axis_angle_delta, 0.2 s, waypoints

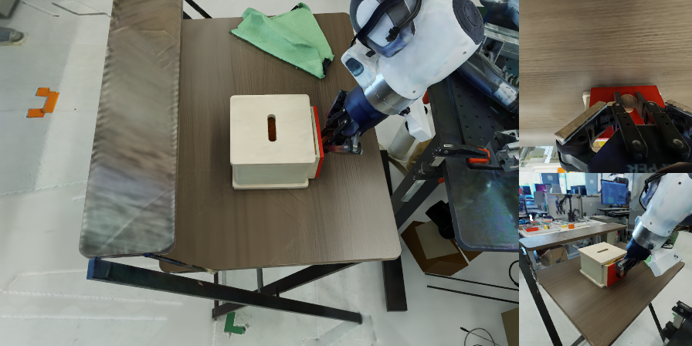R 564 127 53, 42 4 -91, -9 100 1, 24. Camera 661 558 755, 3 -45 -89, -100 -8 0

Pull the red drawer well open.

position: -4.8 -0.8 0.1; rotation: -0.70 0.49 -0.52 1.0; gripper: 0.0
